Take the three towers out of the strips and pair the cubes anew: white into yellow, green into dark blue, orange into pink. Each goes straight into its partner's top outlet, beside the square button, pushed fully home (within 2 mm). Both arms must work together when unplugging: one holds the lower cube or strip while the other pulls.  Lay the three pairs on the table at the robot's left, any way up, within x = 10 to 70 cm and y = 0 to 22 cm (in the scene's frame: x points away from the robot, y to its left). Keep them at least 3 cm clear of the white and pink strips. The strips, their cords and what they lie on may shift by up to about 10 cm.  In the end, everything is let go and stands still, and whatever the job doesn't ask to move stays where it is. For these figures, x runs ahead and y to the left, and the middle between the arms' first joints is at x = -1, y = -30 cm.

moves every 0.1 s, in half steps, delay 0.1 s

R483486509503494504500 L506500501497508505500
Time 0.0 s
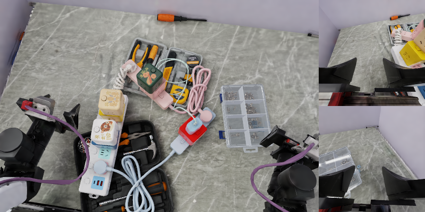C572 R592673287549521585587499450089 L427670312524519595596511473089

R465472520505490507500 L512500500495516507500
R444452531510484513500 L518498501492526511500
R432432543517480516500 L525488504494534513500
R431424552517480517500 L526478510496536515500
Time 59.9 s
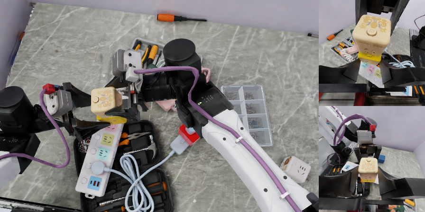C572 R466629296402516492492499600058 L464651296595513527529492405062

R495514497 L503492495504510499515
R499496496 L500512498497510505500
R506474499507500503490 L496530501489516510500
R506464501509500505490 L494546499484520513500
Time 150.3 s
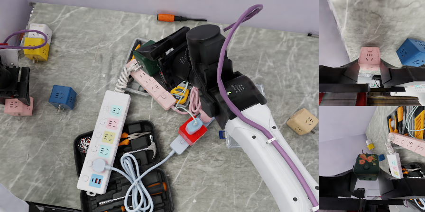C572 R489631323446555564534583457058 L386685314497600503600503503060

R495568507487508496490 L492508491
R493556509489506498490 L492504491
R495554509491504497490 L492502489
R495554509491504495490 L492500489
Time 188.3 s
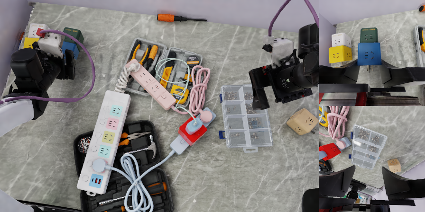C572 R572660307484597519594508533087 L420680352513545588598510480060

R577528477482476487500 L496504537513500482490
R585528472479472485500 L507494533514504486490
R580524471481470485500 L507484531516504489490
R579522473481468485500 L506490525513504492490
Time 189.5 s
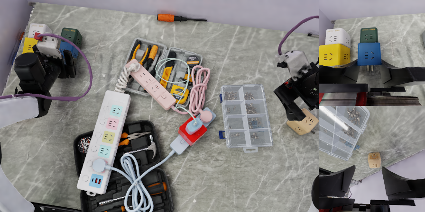C572 R597668305496600508580499560087 L418687357513539591599505484060

R527508477486492498500 L507506505499506492490
R527508477486494498500 L507508503499504492490
R523508478486496498500 L505508503497504492490
R517506479486498500500 L505506503497504494490
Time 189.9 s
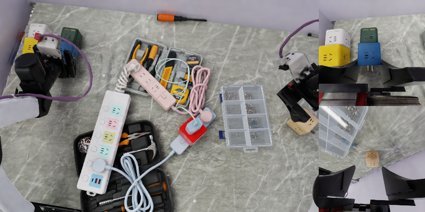C572 R600669304497600506577498564087 L418687357513538591599505484060

R511504480486500500500 L504508501497504492490
R507504479486502502500 L504506501497504492490
R507504479488502502500 L504506501497504492490
R506504477488502502500 L506506501497504494490
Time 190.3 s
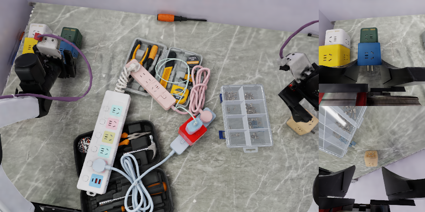C572 R601669304498600506576498565087 L418687357513538592599504484060

R505504479488502502500 L506506501497504496490
R503504483490502502500 L504506501
R500502490 L504506499
R497500494 L502506498
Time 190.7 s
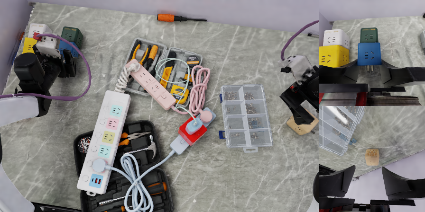C572 R602670302497600501577502564087 L418687358515537591598503482060

L501506496
L501506496
L501506496
L501506496
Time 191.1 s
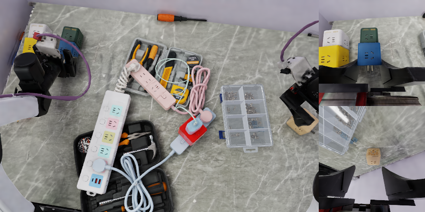C572 R602670301497600500576503564087 L418687358516537591598502482060

L501506496
L501506496
L501506496
L501506496
L501506496
L501506496
L501506496
L502504498
L502506498
L502504498
L499506496
L499504496
R520504497499492496500 L499506496
R541510493495484495500 L499504496
R539510492495484495500 L499504496498500500517
R533510491495490495500 L499504496498500500517
R521510491495494497500 L500502498498500500515
R509508494496494499500 L499488506
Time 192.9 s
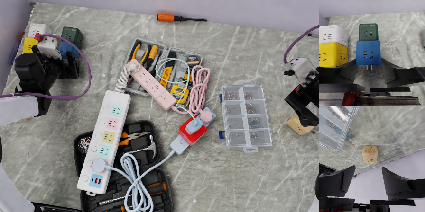C572 R606670301499600500573501568087 L418690356516542589598501482075

R505508493 L500482510508500501500
R505508493 L500480510510500500500
R505510493 L498480511510498500500
R503508493 L495466493508498501500
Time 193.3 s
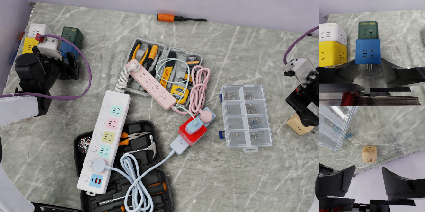C572 R607670302499600500572501569087 L418690356516542589598501482076

R503508493 L492452475508500501500
R501508494 L483442448
R499506494 L477424433504500499500
R499504496 L472424440
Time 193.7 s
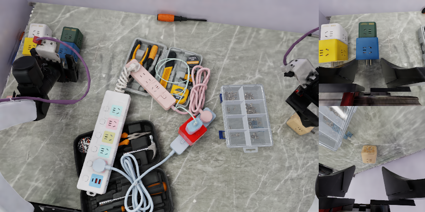C572 R607670301499600499572501570087 L418686352517540590598501481076

R497504496 L463442433
L459470424
L455492408490500500500
L464500429490500500500
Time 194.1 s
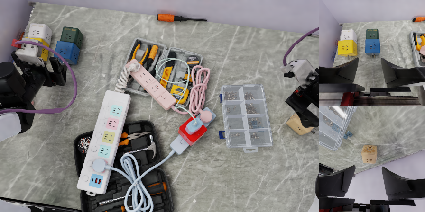C572 R607671301499600498572502570087 L412675344515536592599501483076

L466492430492500501500
L468488428494502501500
L472498428492502501500
L471496432494500499500
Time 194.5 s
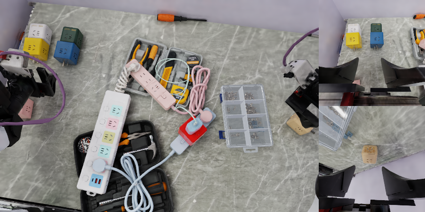C572 R607671301499600498572502570087 L406672334514537592599500485076

L478500439494500499500
L473506423492498499512
L467506410492496499512
L474504429492498499509
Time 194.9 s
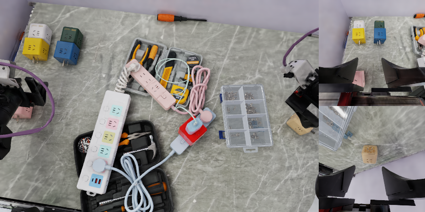C572 R607671301499600498572502570087 L401670326512537592599500487083

L482506438494498499500
L487514443492500499500
L480524424489496498500
L472520413489492498500
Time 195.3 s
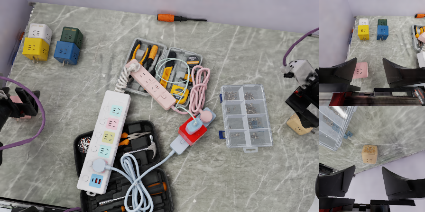C572 R607671301499600498572502570087 L396667317509536593600500490087

L472518415491490497500
L477522423489492498500
L491528445489496496500
L494536450487498496500
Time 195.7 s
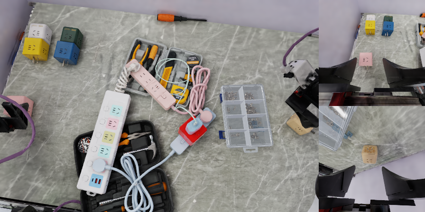C572 R607671301499600498572502570087 L390666308502536593600501497087

L497536454487498496500
L492536451487496496500
L498528462489498498500
L501530467489500498500
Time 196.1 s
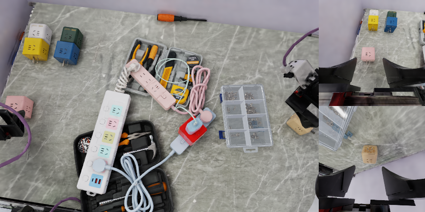C572 R607671301499600498572502570087 L388668303499538593600501500087

L503534471489500496500
L501536469487498496500
L499536470487498496500
L499532472489498496500
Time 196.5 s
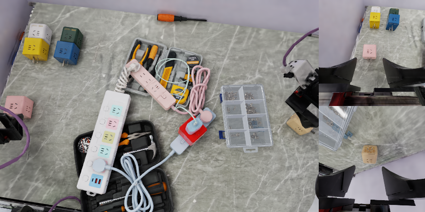C572 R607671301499600498572502570087 L386669300498539592600501502087

L497532470489498498500
L502532473489500496500
L506528477491502495500
L509524482493502495500
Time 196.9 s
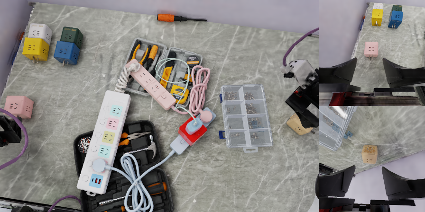C572 R607671301499600498572502570087 L384671298496541591600501504088

L512522484493502497500
L512522484493502497500
L510520486493502497500
L508516489493502497500
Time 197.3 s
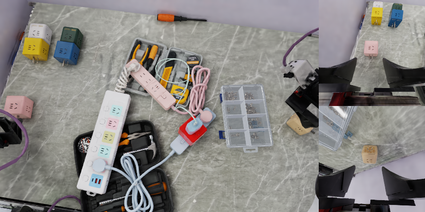C572 R607671301499600498572502570087 L385672297496542591600501504088

L505512491
L503508493
L501504496
hold
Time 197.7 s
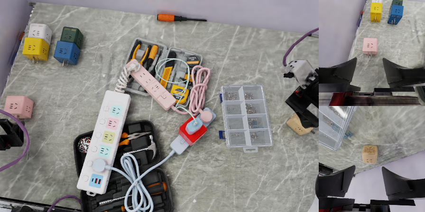C572 R607671301499600498572502570087 L386673296497544590600500503088

hold
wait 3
R502518498502500498500 L496512515502502500500
R505538495 L496526527504504499500
R506550497503500495500 L495538541506506499500
